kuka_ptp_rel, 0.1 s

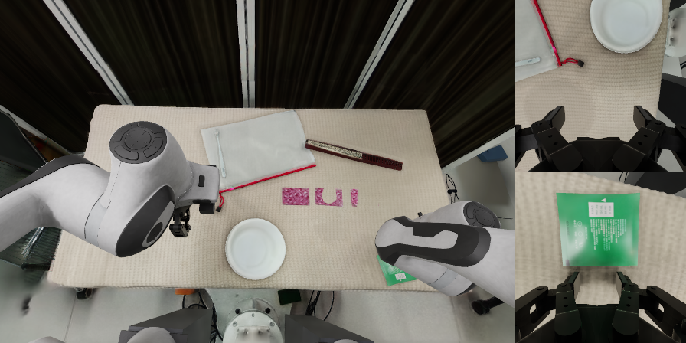R joints -19 7 -4 -164 4 170 94, 319 -393 18, -1 1 -100, -25 97 1, 45. L joints -29 -28 18 -161 11 134 21, 342 173 188, 0 0 -100, -100 -6 0, 85. Camera 179 26 831, 39 -1 -92, 6 -100 4

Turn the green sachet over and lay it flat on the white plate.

R: PTP_REL {A1 0.08, A2 -0.40, A3 -1.53, A4 -0.83, A5 0.22, A6 0.65, A7 3.69}
R: GRIP(44.8)
L: PTP_REL {A1 0.00, A2 -0.03, A3 0.01, A4 -0.19, A5 0.01, A6 0.15, A7 0.00}
L: GRIP(85.0)
